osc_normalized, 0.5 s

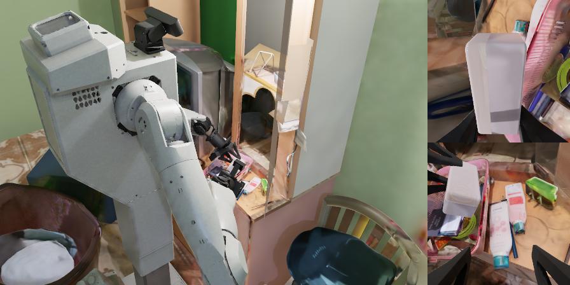R 370 -102 116, 74 41 -54, 32 -91 -25, 60. L 467 12 122, 39 -65 -66, -38 53 -75, 37. Camera -426 -1042 1155, 49 67 -56, 81 -59 0

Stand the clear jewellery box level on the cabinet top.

[-0.036, 0.192, 0.071, 0.333, 0.019, -0.022, -0.32, -0.109, -0.150, 0.006, -0.297, -0.274, -0.245, 0.34]
